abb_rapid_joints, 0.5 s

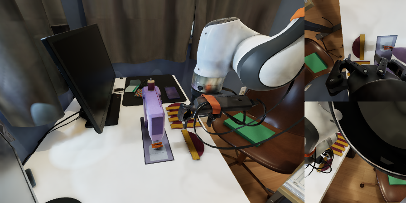R joints 45 14 2 -137 -3 152 73, 343 374 98, 1 0 -100, 39 92 1, 89. Camera 98 691 460, 74 -39 -55, -48 -88 -2
MoveAbsJ [45.1,13.9,1.8,-136.7,-2.9,152.1,73.1], vmax, fine, tool0;
g_MoveTo 88.6;

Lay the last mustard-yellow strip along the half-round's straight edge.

MoveAbsJ [44.9,14.1,1.9,-136.2,-2.4,151.1,72.1], vmax, fine, tool0;
g_MoveTo 88.2;
